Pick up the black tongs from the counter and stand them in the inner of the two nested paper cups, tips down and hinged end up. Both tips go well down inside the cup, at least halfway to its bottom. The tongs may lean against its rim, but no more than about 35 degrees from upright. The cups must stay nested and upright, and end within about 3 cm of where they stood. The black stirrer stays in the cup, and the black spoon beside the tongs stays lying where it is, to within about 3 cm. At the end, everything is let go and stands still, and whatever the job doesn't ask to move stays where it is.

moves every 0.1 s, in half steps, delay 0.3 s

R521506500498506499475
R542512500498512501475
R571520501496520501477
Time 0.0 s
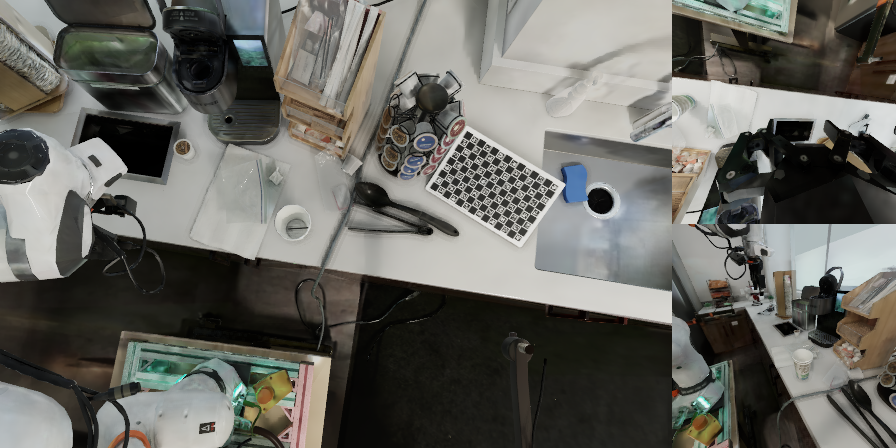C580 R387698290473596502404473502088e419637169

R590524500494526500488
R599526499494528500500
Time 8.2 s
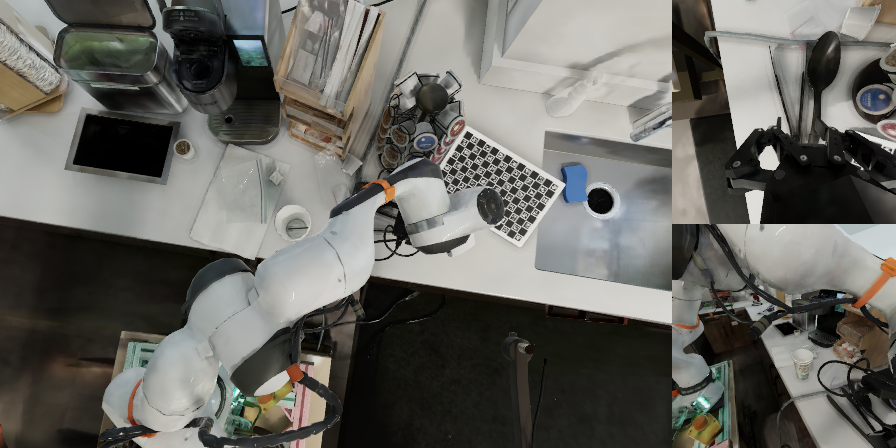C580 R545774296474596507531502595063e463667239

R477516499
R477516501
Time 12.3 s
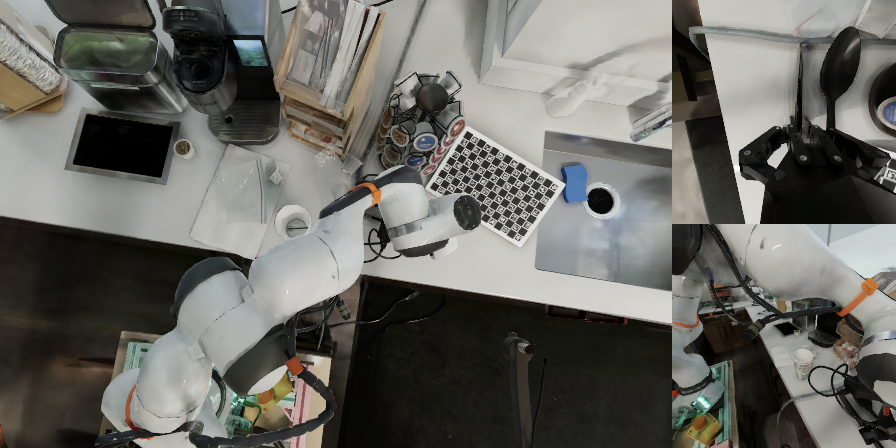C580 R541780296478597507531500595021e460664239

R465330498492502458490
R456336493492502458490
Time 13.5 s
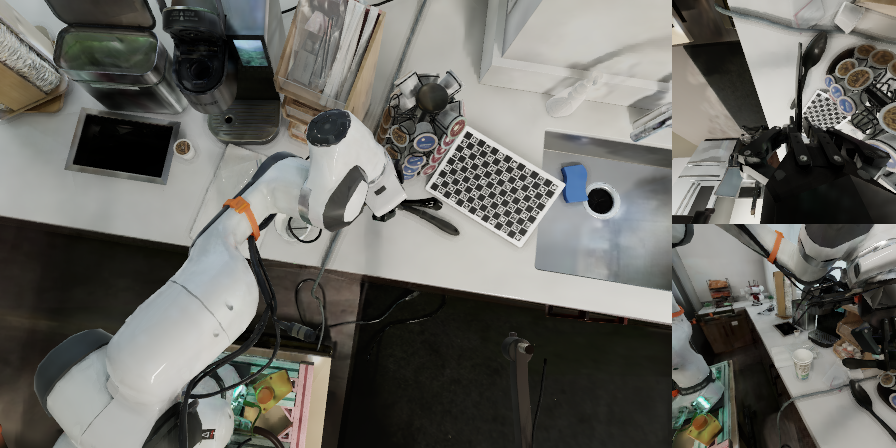C580 R531723300549586487525500597021e432638213

R404486466496500472490
R420490469496500478490
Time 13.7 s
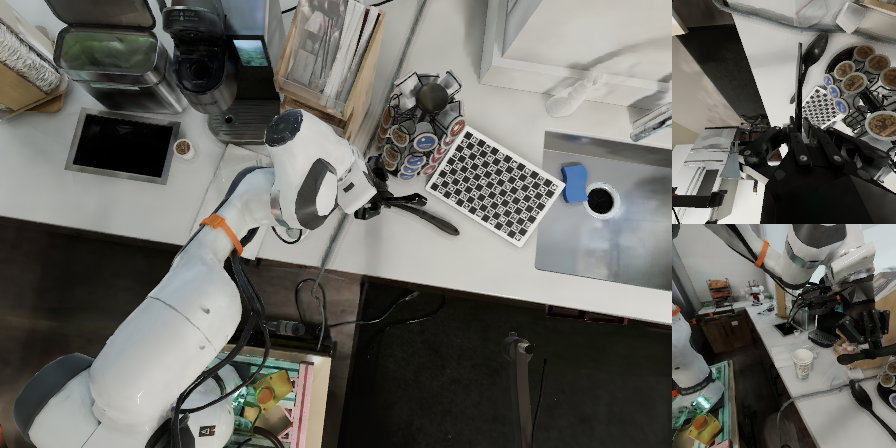C580 R523721300558580487523499597021e431636208

R408492472496500474490
R405490469495500469490
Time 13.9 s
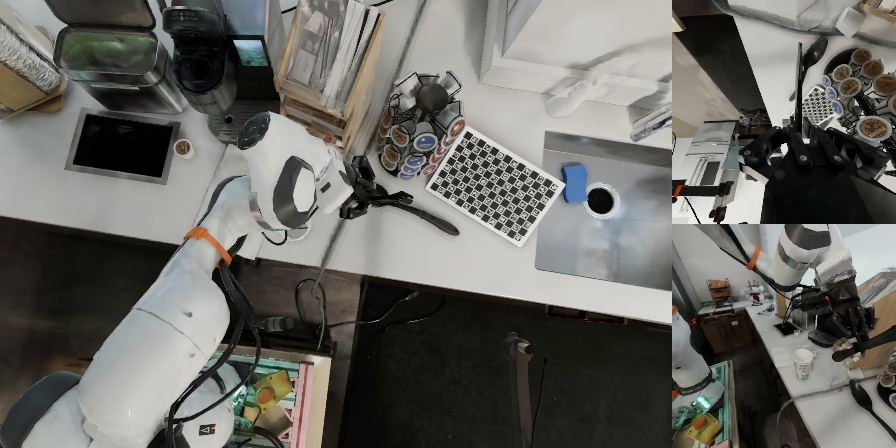C580 R519720300564575487523498597021e429636204

R420494469496500474490
R413496471494500471490
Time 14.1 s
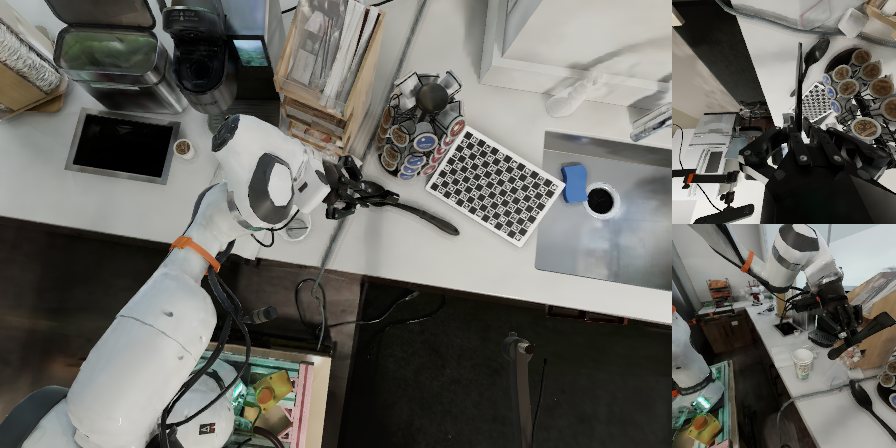C580 R513718300570570486521498598021e428635202

R411494471493500469490
R423496470494500473490
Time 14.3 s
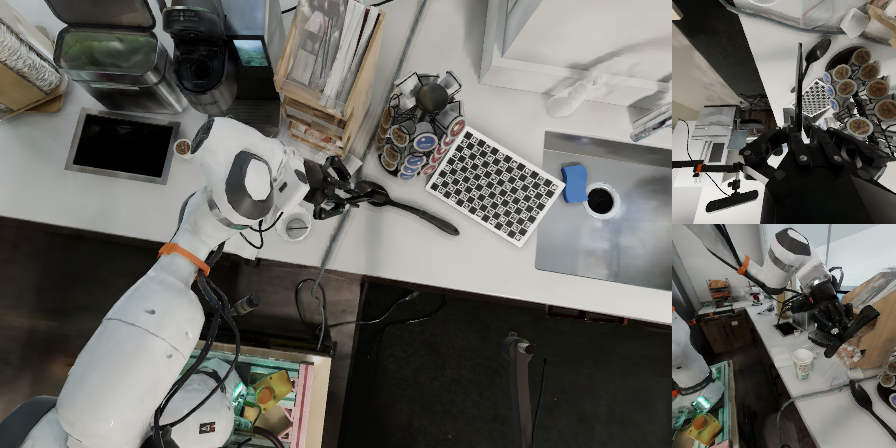C580 R507717299576563485521498598021e427635201

R418498473494500473490
R425498471494500473490
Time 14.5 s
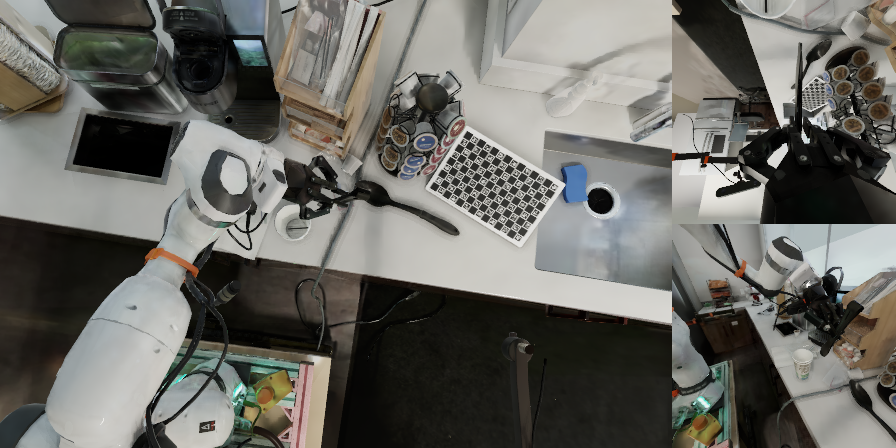C580 R502717299581557484520499598021e426635200

R429498472494500471490
R449502476496500480490
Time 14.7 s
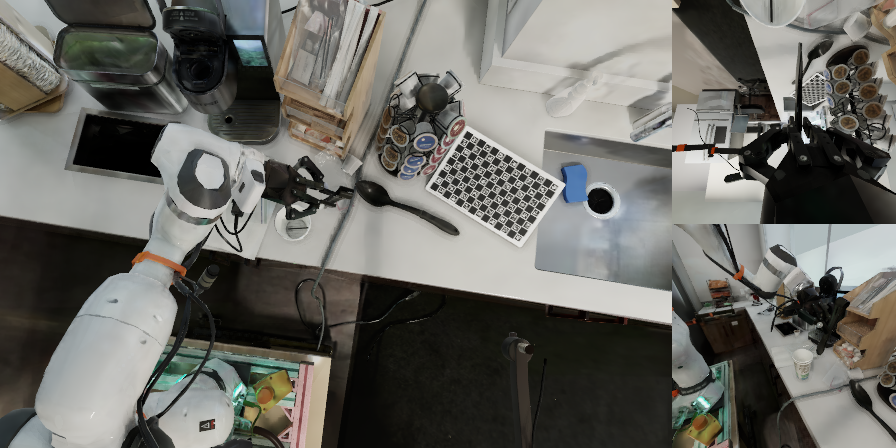C580 R496716299585550484519499598021e424635201

R456506478495500482490
R465506479496500484490
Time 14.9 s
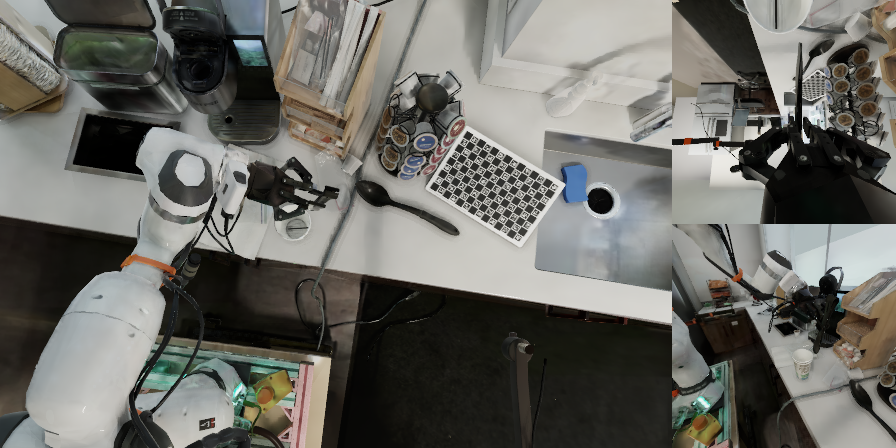C580 R491715298589544484519499598021e423635201

R467506479496502484490
R467508479496502486490
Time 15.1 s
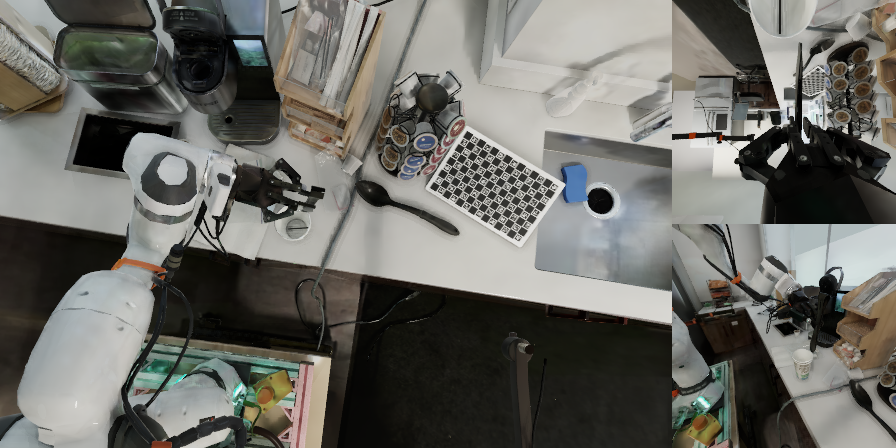C580 R487715298591539484518499598021e422635202

R470508480495502488490
R472508481495500488490
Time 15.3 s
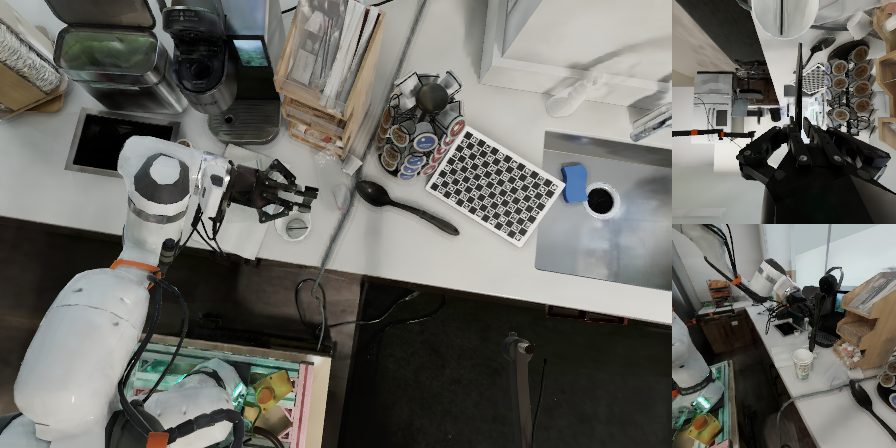C580 R485715298592536484518499598021e422635203

R476506482497500489490
R476506482497500489490
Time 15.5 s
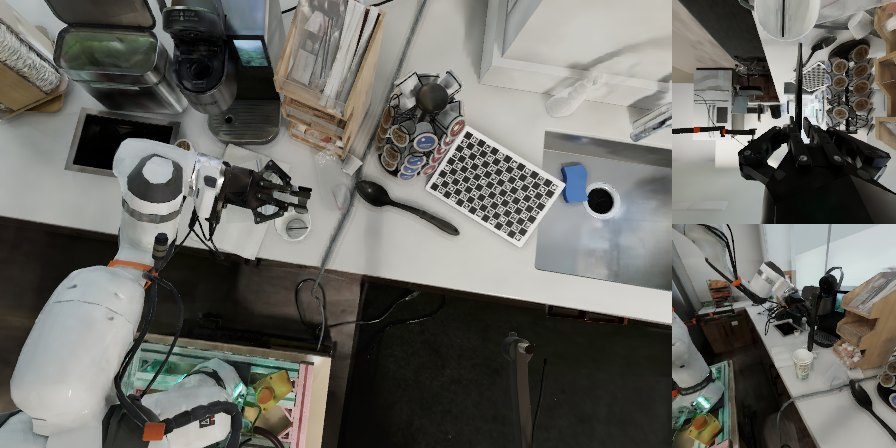C580 R483715297593533484518500598021e421635204

R479506481497502491490
R483506480498502493490
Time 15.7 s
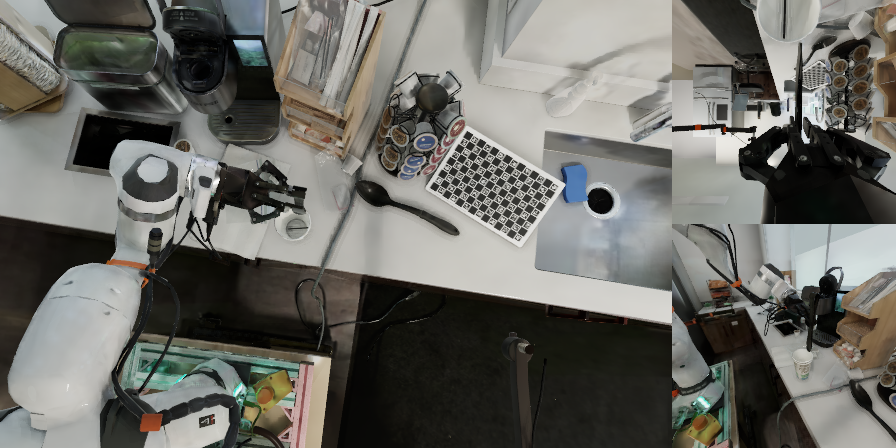C580 R481715298594530484517500599021e420635205

R489504482
R493504481
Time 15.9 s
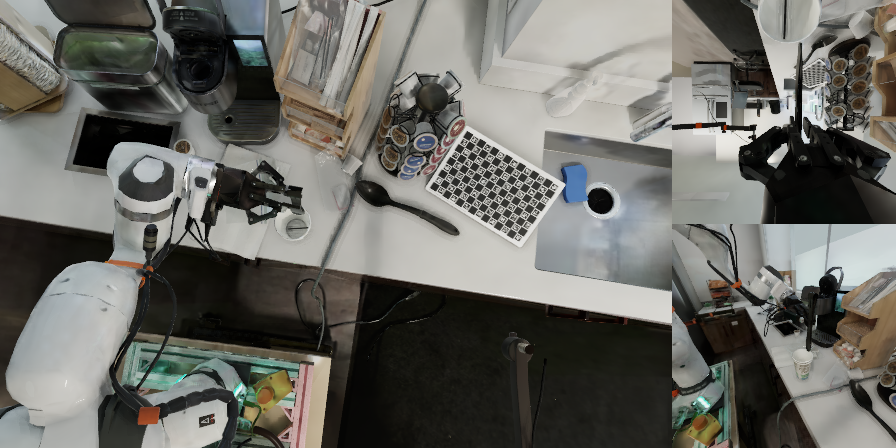C580 R480715297595528484517500599021e420635205

R495502482
R495502482
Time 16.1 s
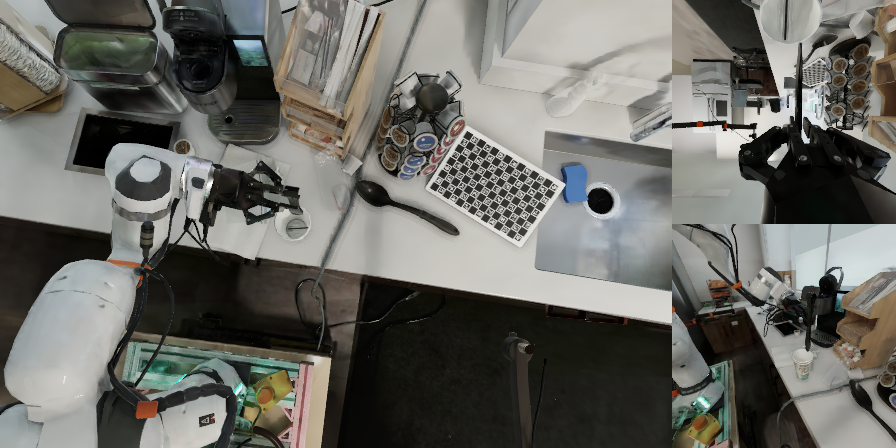C580 R479715297595527484517500599021e420635206

R495504482
R495504484
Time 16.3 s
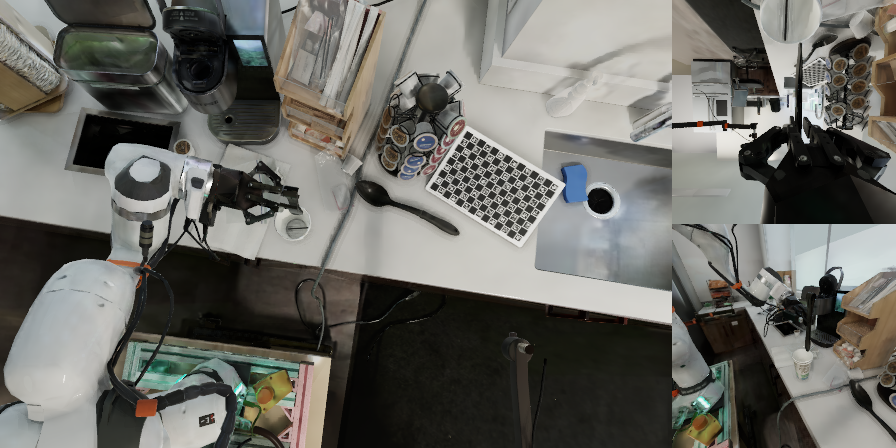C580 R479715297595527484517500599021e420635206

R498504487
R501502490
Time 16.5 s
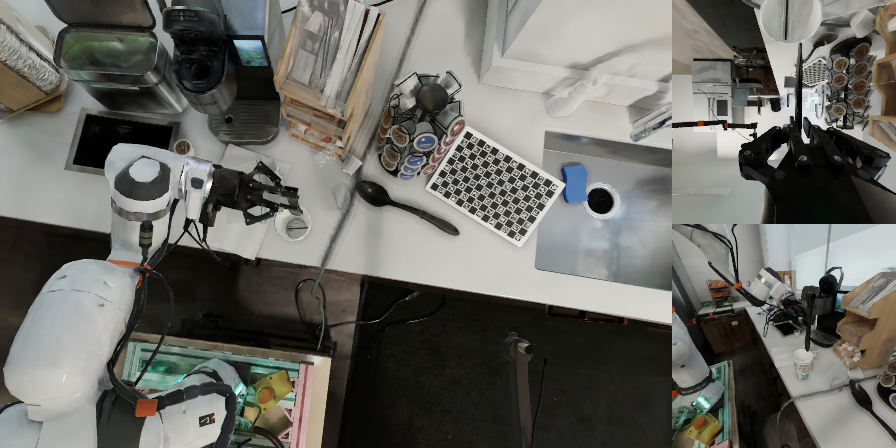C580 R479715297595526483517500598021e420635206

R502500494
R501498496
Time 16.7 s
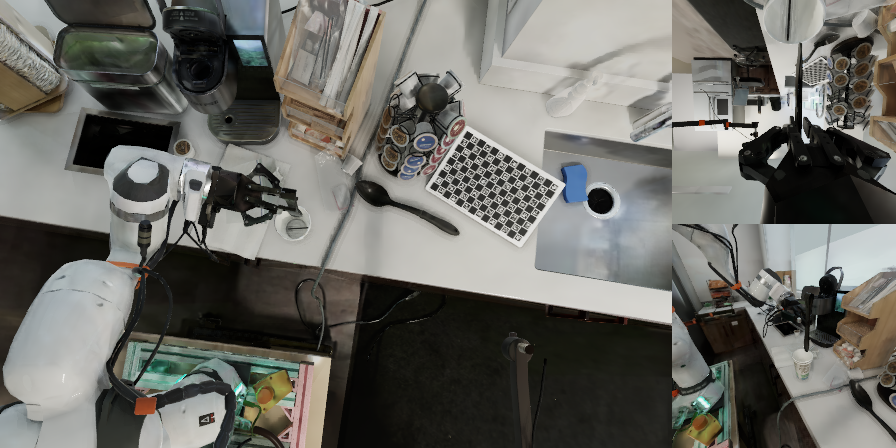C580 R478716296595525483517500598021e420635206

hold
hold
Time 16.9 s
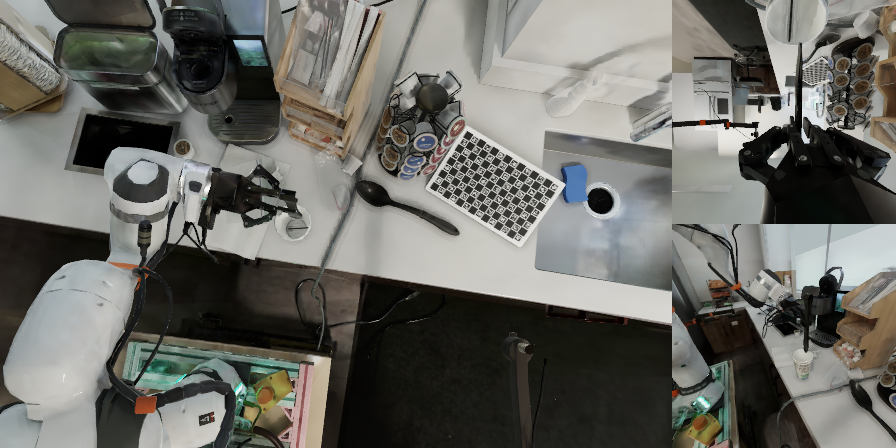C580 R478716296595525483518500598021e420635206

hold
hold
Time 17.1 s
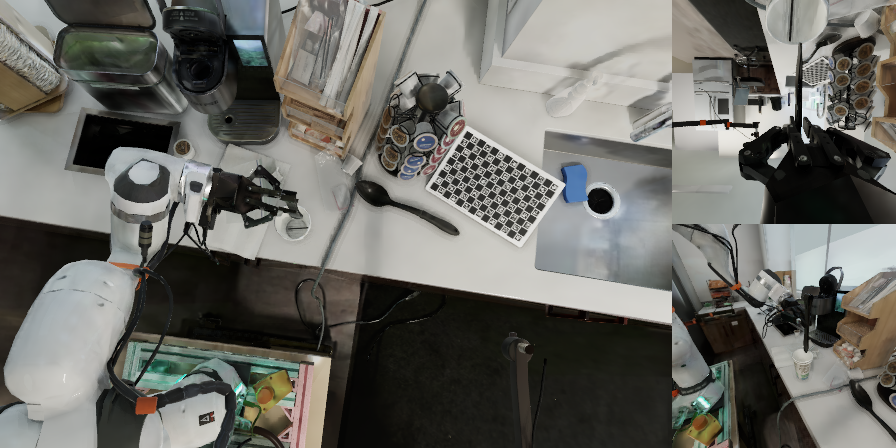C580 R479716295595525483518500598021e420635206

hold
hold
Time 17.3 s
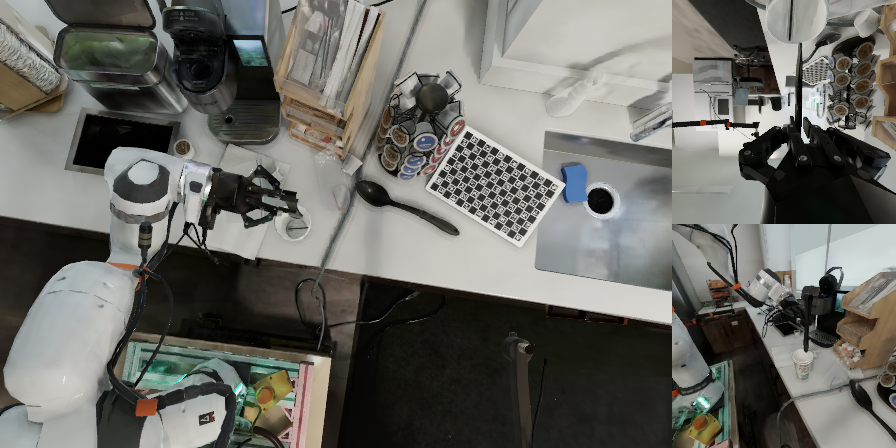C580 R479716295595526483518500598021e420635205

hold
hold
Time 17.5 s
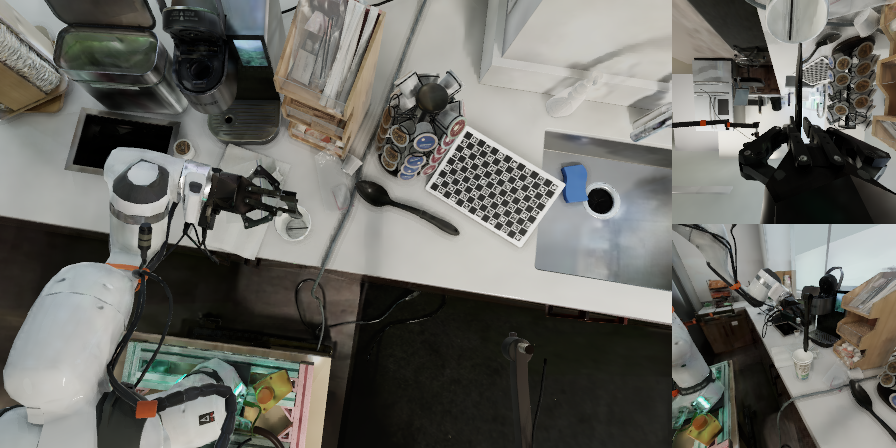C580 R478715295595526483518500598021e420635205

R496518501
R491534501
R487562502
R486588506
R487586509
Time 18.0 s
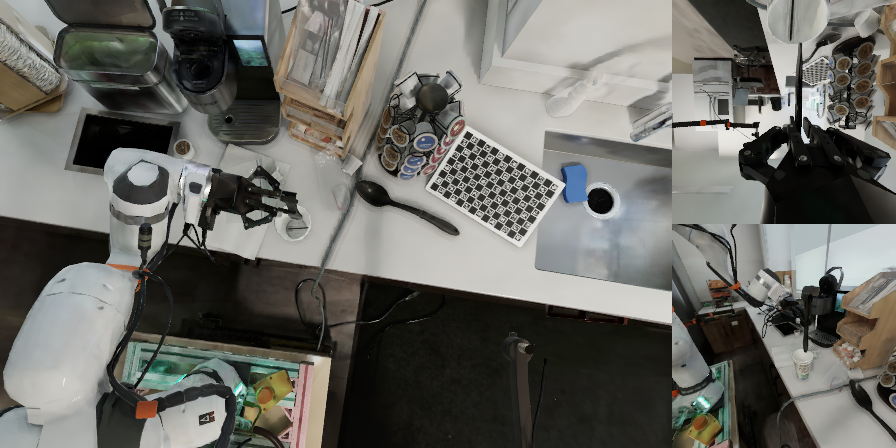C580 R478716295595526483517500598021e420635205

R491586510
R495578511
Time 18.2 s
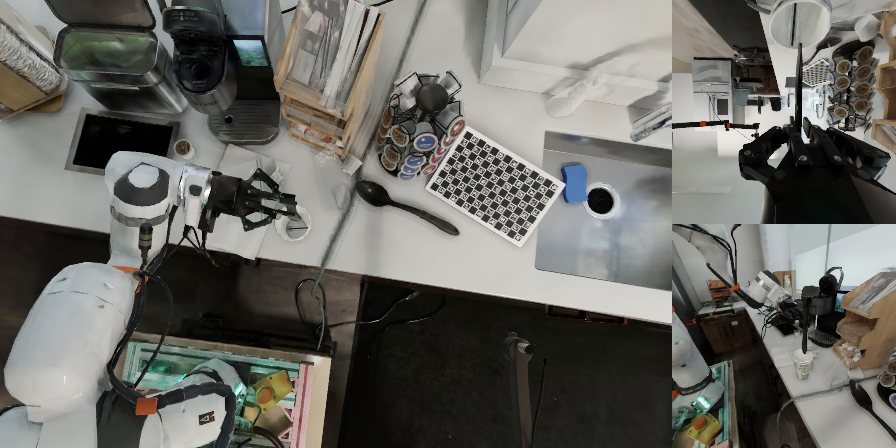C580 R477720294595526484517500599021e419635207

R497572510
R498564508
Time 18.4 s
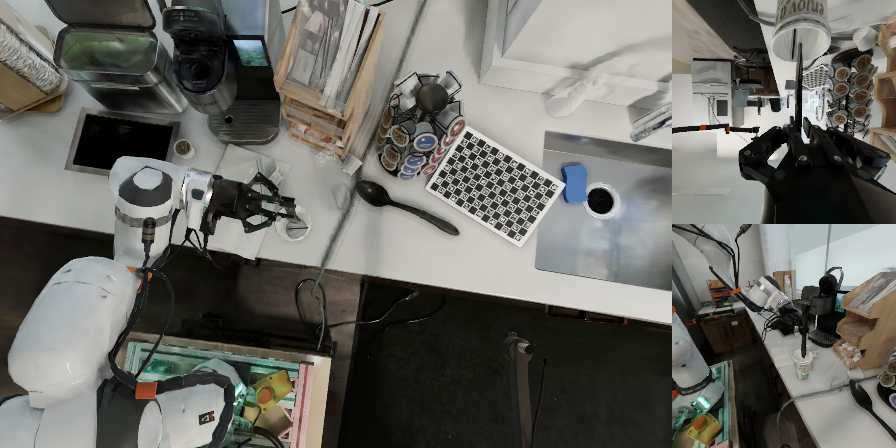C580 R477726294595526484517501599021e419636210

R500556506
R500542506
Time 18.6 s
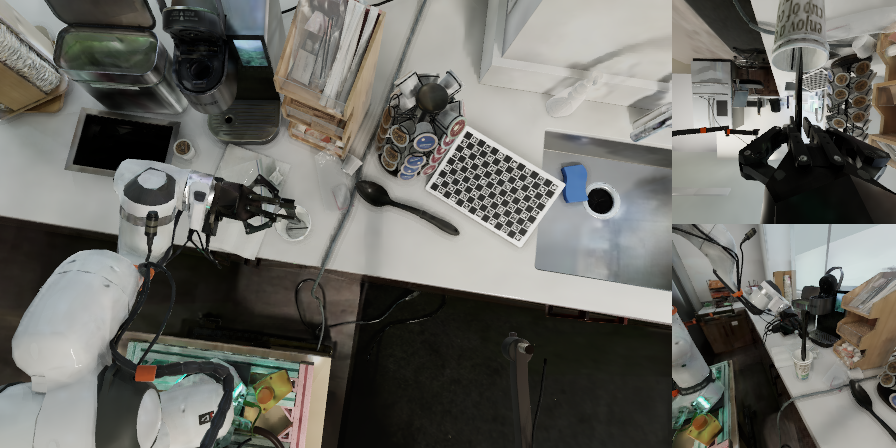C580 R476730295595525484516501599021e418637213

R501536504
R502534501
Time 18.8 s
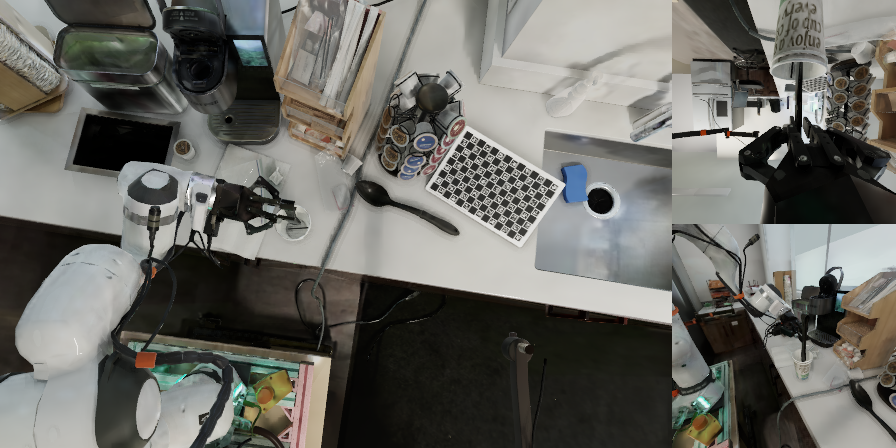C580 R476734295595525484516501599021e417638215

R501534498
R501536496
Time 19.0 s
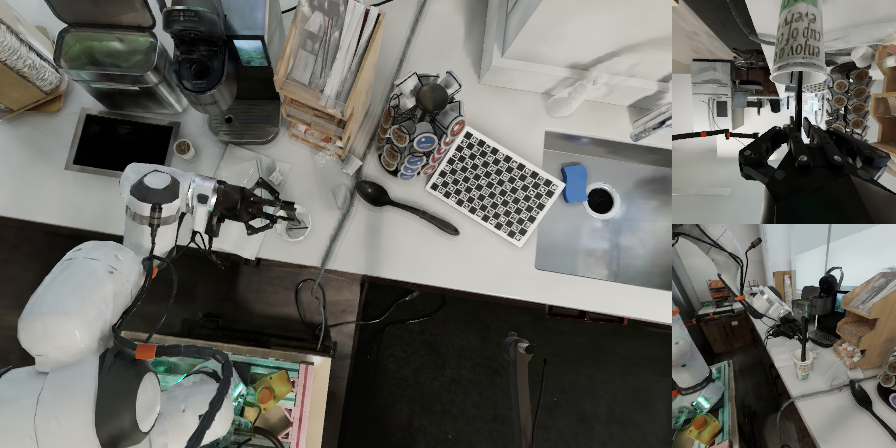C580 R476735295596525484516501599021e417638217

R499536496
R501534496
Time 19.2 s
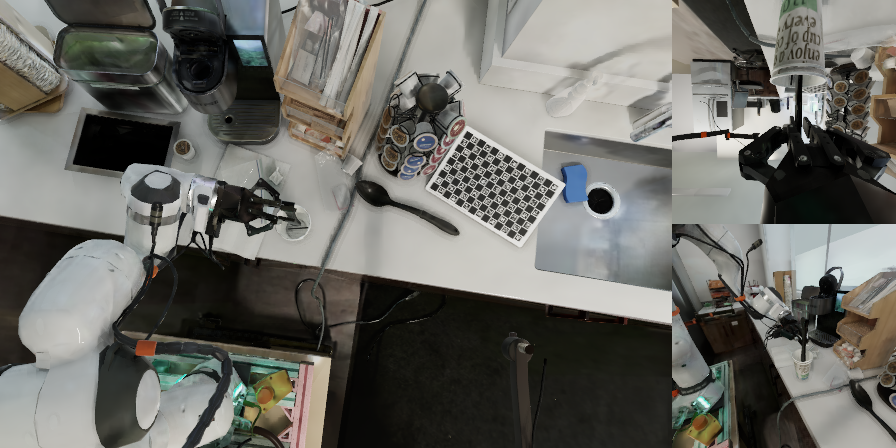C580 R476736294596525484516501599021e417638217

R501528498
R502524501
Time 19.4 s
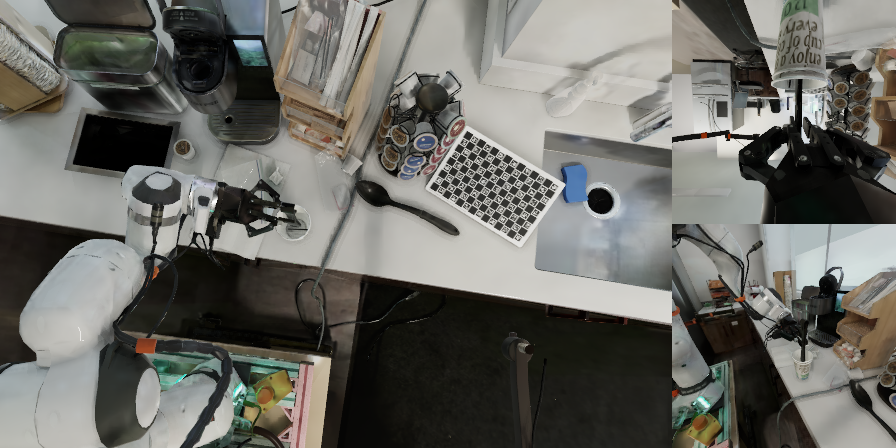C580 R476738294596525484516501599021e417638218

R501520502
R501520504
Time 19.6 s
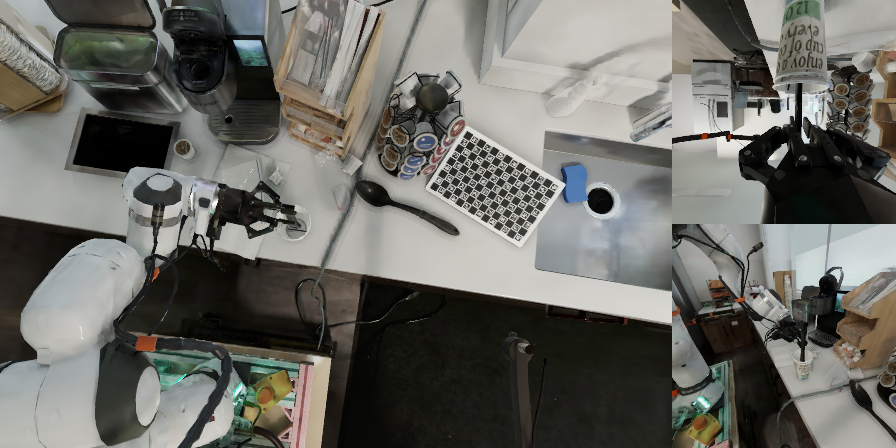C580 R476739293596525484516501599021e417638218

R501518504
R501518504
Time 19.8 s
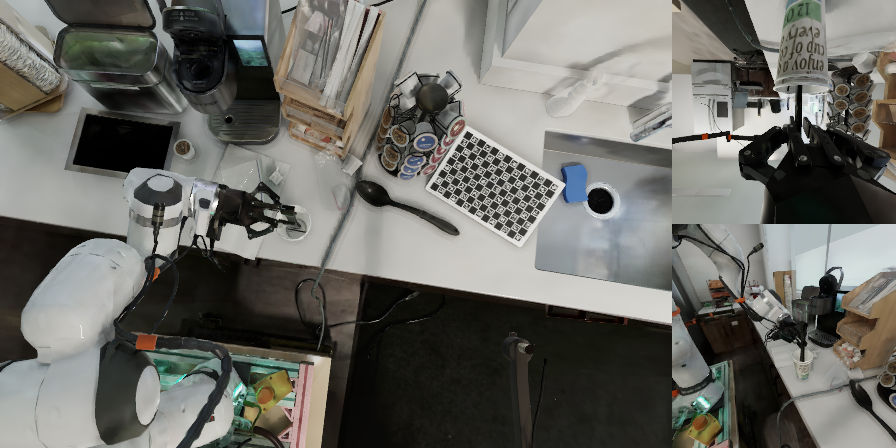C580 R476739293596525484516501599021e417639218

R501516502
R503512503
R503506505
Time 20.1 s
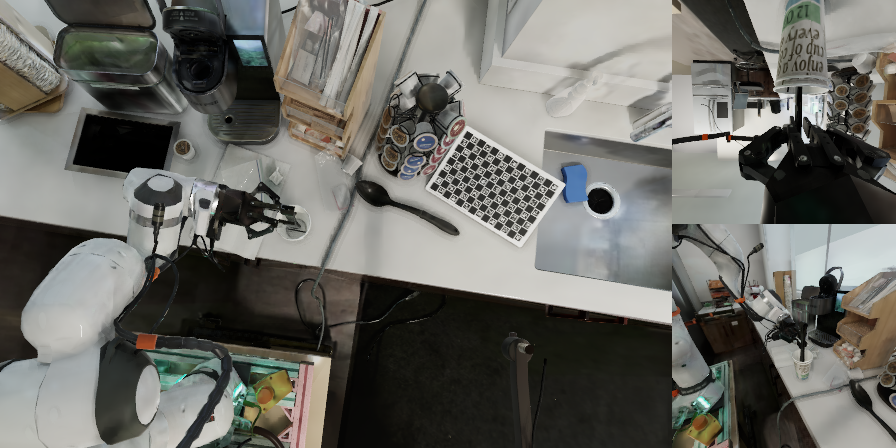C580 R475740293595525484517500599021e417639219

R503500505
R501498504
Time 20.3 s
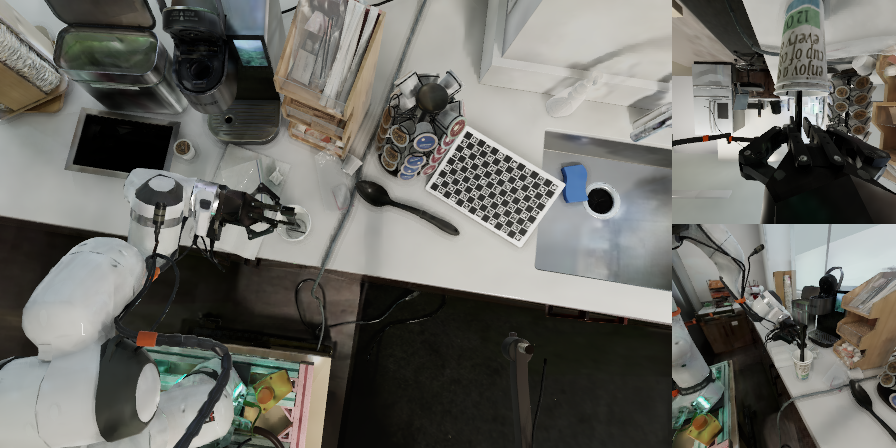C580 R476741293595526483517500599021e416639219

R497498503
hold
